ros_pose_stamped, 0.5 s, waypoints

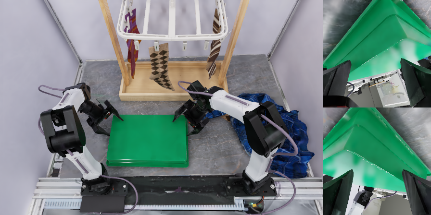R 252 -35 81, -2 39 -92, -67 -69 -28, 82. L 256 282 86, -3 -44 -90, 67 -67 31, 84. Camera -172 9 960, 51 5 -86, 1 -100 -5
right_pose: {position: {x: 0.2520, y: -0.0348, z: 0.0807}, orientation: {x: -0.915, y: 0.351, z: 0.078, w: 0.181}}
right_gripper: {position: 0.0820}
left_pose: {position: {x: 0.2565, y: 0.2823, z: 0.0860}, orientation: {x: 0.910, y: 0.347, z: -0.098, w: 0.207}}
left_gripper: {position: 0.0842}

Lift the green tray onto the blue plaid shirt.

right_pose: {position: {x: 0.2656, y: -0.0659, z: 0.1398}, orientation: {x: -0.902, y: 0.341, z: 0.093, w: 0.246}}
right_gripper: {position: 0.0804}
left_pose: {position: {x: 0.2601, y: 0.1932, z: 0.1338}, orientation: {x: 0.879, y: 0.359, z: -0.147, w: 0.278}}
